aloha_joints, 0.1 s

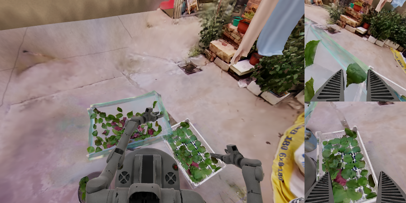R joints -123 -51 69 -119 27 -63 57, 344 -560 584, 56 14 -82, 24 -97 0, 119. L joints 31 0 19 -60 -19 41 -24, 745 -124 533, 56 -69 -45, -61 -72 34, 60. Camera -68 -20 1695, 64 -1 -77, 0 -100 1
[0.546, -0.008, 0.339, -1.054, -0.328, 0.722, -0.427, 0.50, -2.141, -0.886, 1.200, -2.072, 0.479, -1.102, 1.000, 0.99]

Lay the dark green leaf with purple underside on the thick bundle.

[0.534, -0.016, 0.343, -1.021, -0.326, 0.701, -0.434, 0.51, -2.141, -0.886, 1.200, -2.072, 0.479, -1.102, 1.000, 0.99]
